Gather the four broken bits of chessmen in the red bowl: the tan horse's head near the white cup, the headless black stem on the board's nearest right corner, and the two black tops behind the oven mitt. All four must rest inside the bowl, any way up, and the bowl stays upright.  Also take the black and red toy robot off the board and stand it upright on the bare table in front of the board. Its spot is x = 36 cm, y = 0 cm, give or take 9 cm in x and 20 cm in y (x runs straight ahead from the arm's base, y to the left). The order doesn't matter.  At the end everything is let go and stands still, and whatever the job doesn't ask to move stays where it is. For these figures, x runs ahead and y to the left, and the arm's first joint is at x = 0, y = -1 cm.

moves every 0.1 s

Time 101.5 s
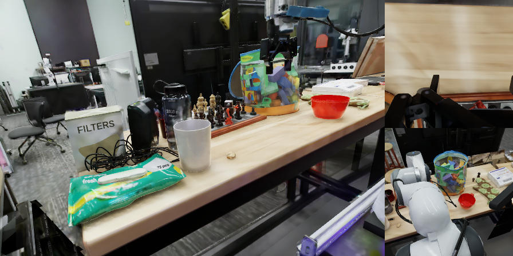C518 R570518419502600499415501447088e630434318

R488503508502499501465
R476507517504499503465
R470509520504499503468
R472509520503499503479
R471506520504499503489
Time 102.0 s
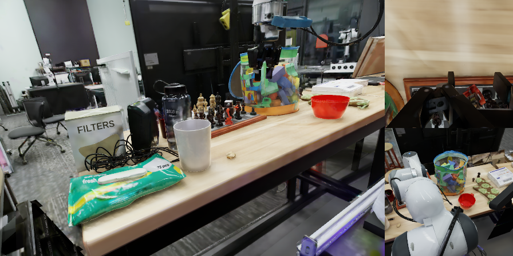C518 R558522427497600505416501445053e626432325

R472507519504499503500
R472508519504499503500
R472507519504499504500
R473507518504499503500
R484505511
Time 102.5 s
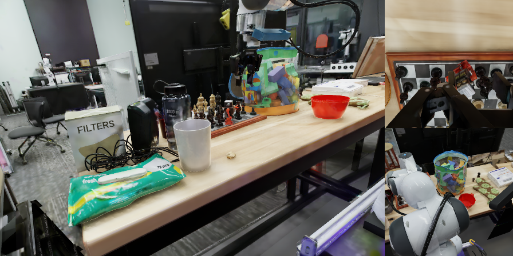C518 R545526436492599512418500443052e619430335

R488503509502500501500
R488501509502499502500
R486504510
R488504508501500501500
R491501507
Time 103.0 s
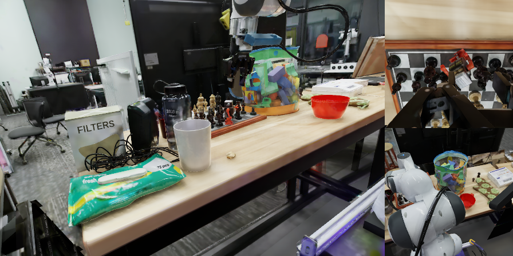C518 R539527440490598515418500443052e616430339

R493501505502500501500
R494502505
R494502505
R493502505501500501500
R494501505
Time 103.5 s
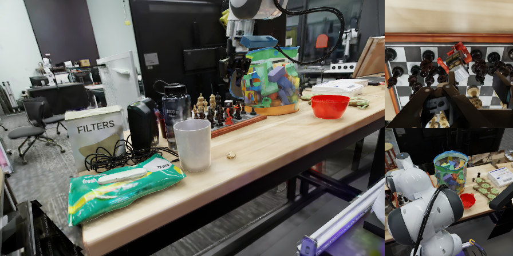C518 R536528442488598516418500442052e614430341

R497501502
hold
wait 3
R499504503500492500500
R499509506500485500500
R499512509500483500500
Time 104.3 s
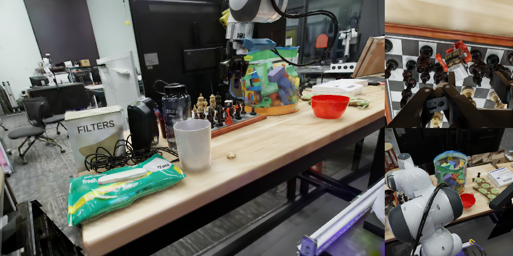C518 R536530444486598515427500431052e614430344

R499511509500483500500
R498509507500482501500
R499510508499482501500
R499511508500483501500
R497511508500483500500
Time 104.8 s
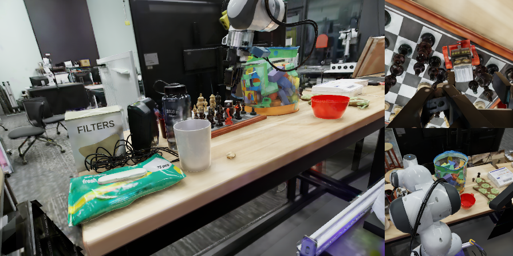C518 R535535447482598510451500413052e611430349

R498511506500483500500
R498511506499483500500
R498513505499489501500
R497513504499496501500
R498512502
